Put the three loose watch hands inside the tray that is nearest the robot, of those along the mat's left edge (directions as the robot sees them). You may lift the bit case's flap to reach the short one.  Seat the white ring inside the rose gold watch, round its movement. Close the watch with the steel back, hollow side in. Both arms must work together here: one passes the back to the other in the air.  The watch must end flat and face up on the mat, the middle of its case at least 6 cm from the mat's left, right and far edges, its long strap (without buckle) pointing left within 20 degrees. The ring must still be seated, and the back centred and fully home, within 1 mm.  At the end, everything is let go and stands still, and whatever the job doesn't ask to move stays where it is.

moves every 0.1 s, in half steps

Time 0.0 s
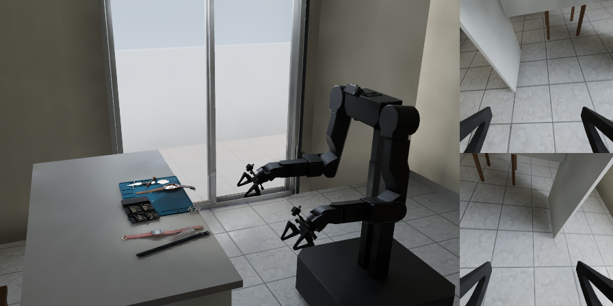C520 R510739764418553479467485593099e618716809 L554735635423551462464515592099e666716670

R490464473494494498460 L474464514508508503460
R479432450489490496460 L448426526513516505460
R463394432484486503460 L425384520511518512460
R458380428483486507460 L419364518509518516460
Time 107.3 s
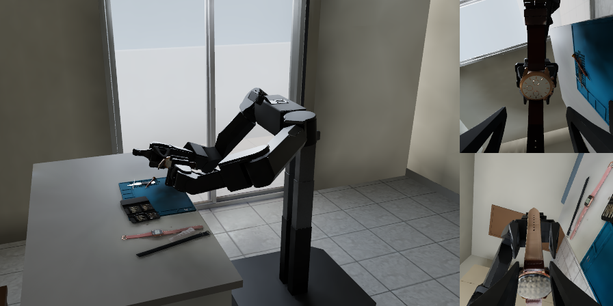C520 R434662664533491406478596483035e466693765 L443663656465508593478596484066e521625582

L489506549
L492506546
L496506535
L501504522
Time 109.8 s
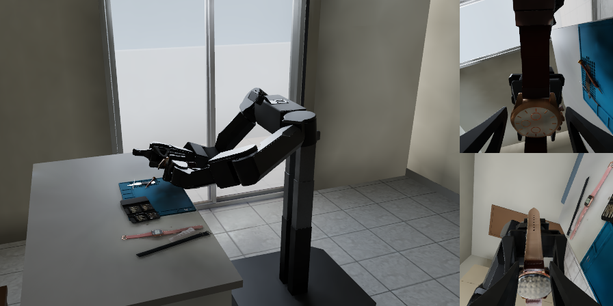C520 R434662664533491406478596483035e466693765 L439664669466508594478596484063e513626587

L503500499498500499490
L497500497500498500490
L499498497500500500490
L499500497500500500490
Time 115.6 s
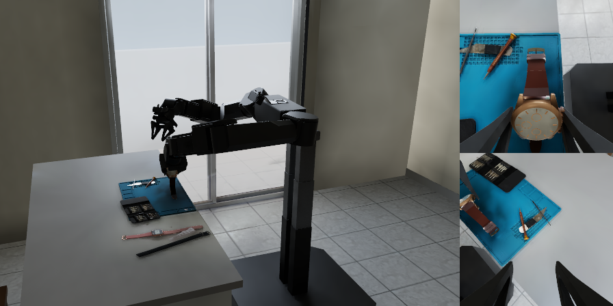C520 R417661727470571436410500543049e471649822 L438682682480582553594502533050e495608606

L502580505477498487500e466538530
L508578490470498483500e470534530
L510576478462496480500
L513576475457496478500
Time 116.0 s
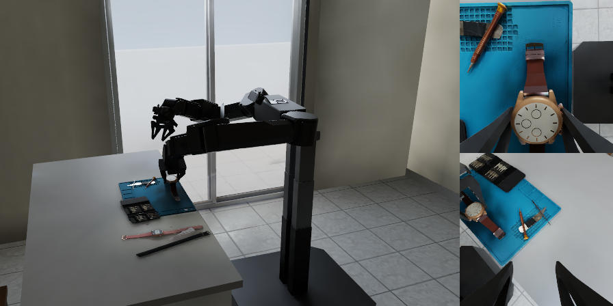C520 R417661727470571436410500543049e471649822 L438693680487594531594501534050e489610614

L504546499464498483500
L495520513468502489500e469512551
L492514506469500491500e474516542
L489508507489498496500
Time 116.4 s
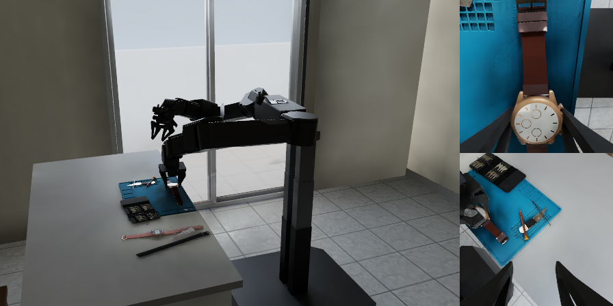C520 R417661727470571436410500543049e471649822 L439697680496599509594500534050e483611623

L494512506489500494500
L497516503483498494500
L495516507487498495500e486522521
L499516508e492528504
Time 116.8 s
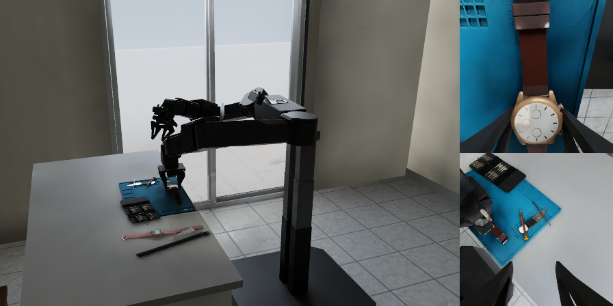C520 R417661727470571436410500543049e471649822 L439699680500600500594500534050e481613627

L497520508
L496512501
L496508499
L498508499
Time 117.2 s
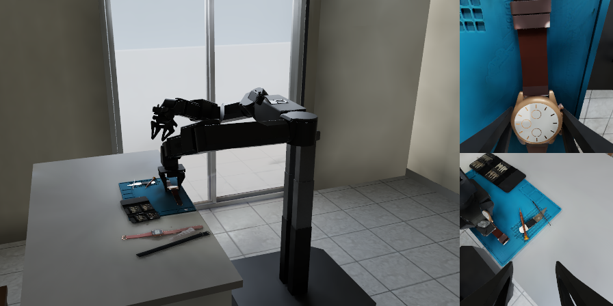C520 R417661727470571436410500543049e471649822 L439700680500600500594500534050e481615627

L498508499
L498508499
L498508499
L500508500
L502508501
L502506501
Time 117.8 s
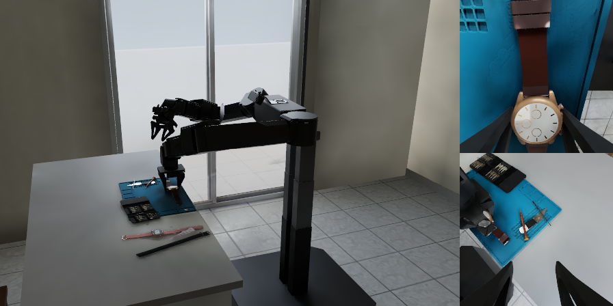C520 R417661726470571436410500543049e471649822 L438700680500600501594500534050e481615626

L502506501
L502506501
L502506501
L502506501
L502506501
L502506501
L502506501
L502506501
L502506501
L502506501
L502506501
L502506501
L502506501
L502506501
L502506501
L502506501
L502506501
L502506501
L502506501
L502506501
L502506501
L502506501
L502506501
L502506501
L502506501
L502506501
L502506501
L502506501
L502506501
L502506501
L502506501
L502506501
L502506501
L502506501
L502506501
L502506501
L502506501
L502506501
L502506501
L502506501
L502506501
L502506501
L502506501
L502506501
L502506501
L502506501
L502506501
L502506501
L502506501
L502506501
L502506501
L502506501
L502506501
L503506499
L502506501
L502506501
L502506501
L502506501
L502506501
L502506501
L502506501
L502506501
L502506501
L502506501
L502506501
L502506501
L502506501
L502506501
L502506501
L502506501
L502506501
L502506501
L502506501
L502506501
L502504501500500500515
L502504501500500500515
L504504501501502498510
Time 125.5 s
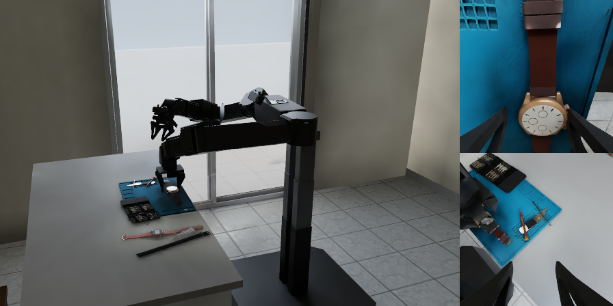C520 R417661726470571436410500543049e470649822 L437700680498600500593501536063e481615626

L509504503
L511462498
L513420492
L513394464
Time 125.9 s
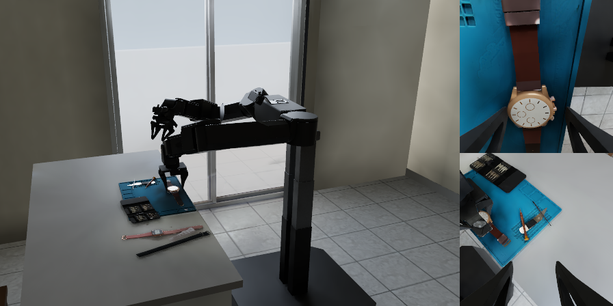C520 R417661726470571436410500543049e471649822 L441696680503600500594497534064e483613624

L503380433501500509500
L513396411500496506500
L522408414500498506500
L512432453502502507500
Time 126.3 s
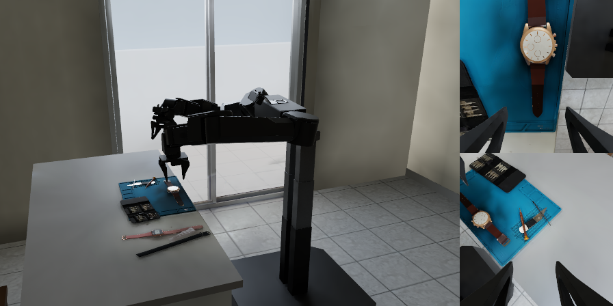C520 R417661727470571436410500543049e471649822 L444681664502600500594498535064e492603613

L501456485502502507500
L498474506
L497476508
L496476505
L496476505
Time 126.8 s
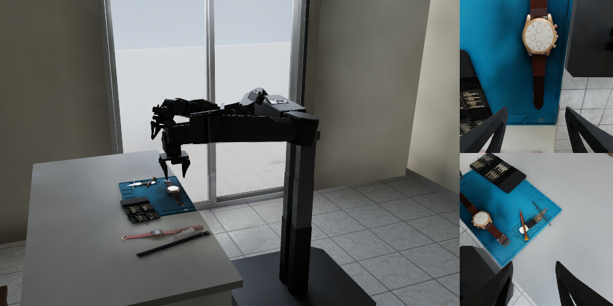C520 R417661726470571436410500543049e470649822 L445679663501600501594499535064e494601611

L496478505
L497486503
L499494502
hold
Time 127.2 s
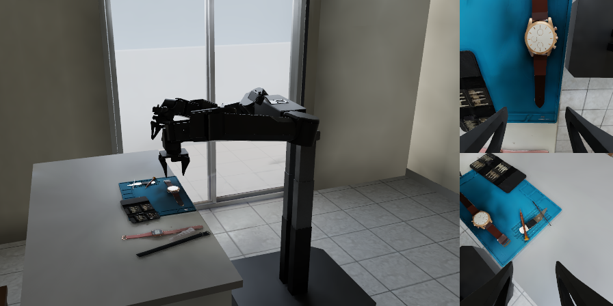C520 R417661726470571436410500543049e470649822 L444677663499600501594500535064e494600611

hold
hold
hold
hold
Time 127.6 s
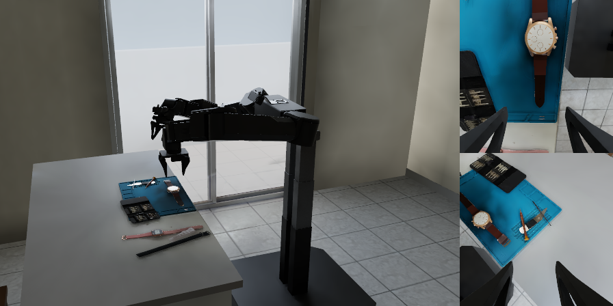C520 R417661726470571436410500543049e470649822 L444677663499600501594500534064e494600611

hold
hold
hold
hold
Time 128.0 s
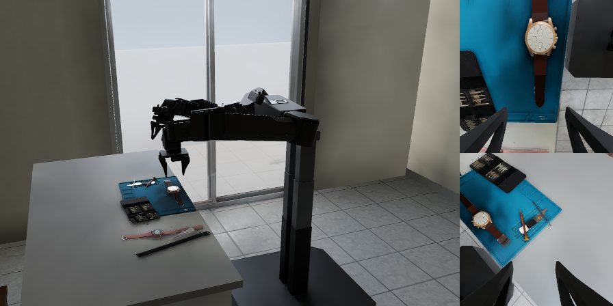C520 R417661726470571436410500543049e470649822 L444677663499600501594500534064e494600611

hold
hold
hold
hold
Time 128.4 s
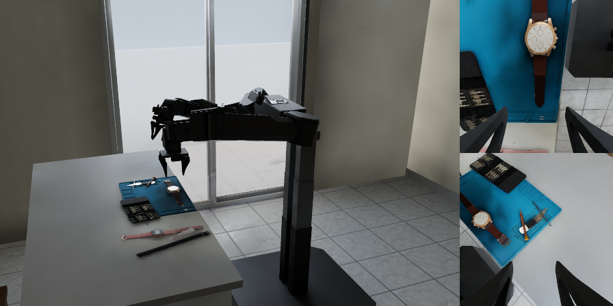C520 R417661726470571436410500543049e470649822 L444677663499600501594500534064e494600611

done
